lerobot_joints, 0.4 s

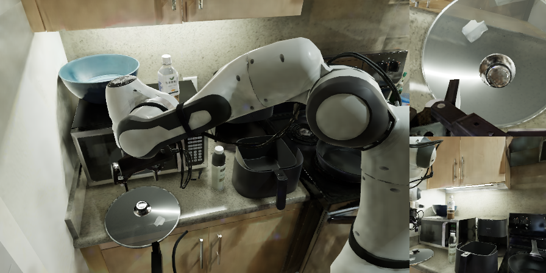R joints 11 21 41 -104 -16 119 44, 428 464 154, 1 -1 -100, -25 97 -1, 88. Camera -192 411 770, 79 -18 -59, -22 -97 0
{"j1.pos": 11.0, "j2.pos": 20.8, "j3.pos": 40.9, "j4.pos": -103.5, "j5.pos": -16.4, "j6.pos": 119.1, "j7.pos": 44.0, "grip.pos": 100}

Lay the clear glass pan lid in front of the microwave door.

{"j1.pos": 10.1, "j2.pos": 20.9, "j3.pos": 41.2, "j4.pos": -104.2, "j5.pos": -16.1, "j6.pos": 119.8, "j7.pos": 43.0, "grip.pos": 100}
